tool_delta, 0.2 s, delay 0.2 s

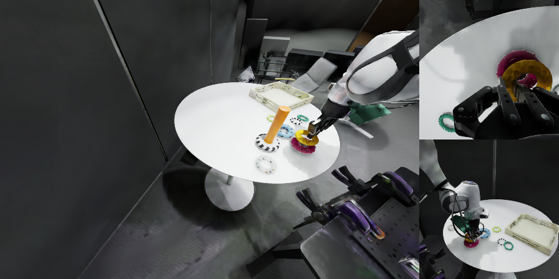R 454 379 390, 0 100 -1, -94 -1 -35, 18. Camera 437, 1 72 69, 100 -1 0

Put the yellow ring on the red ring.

R509498507501500500483
